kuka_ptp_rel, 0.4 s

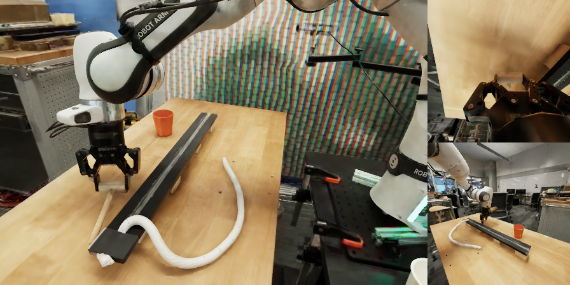R joints -3 51 15 -81 0 128 -101, 695 154 35, -8 19 -98, -95 -32 2, 64. Camera 357 557 429, 19 -86 -48, -97 -24 4

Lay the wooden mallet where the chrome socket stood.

PTP_REL {A1 0.17, A2 0.23, A3 -0.10, A4 0.13, A5 -0.42, A6 0.18, A7 0.30}
GRIP(24.0)
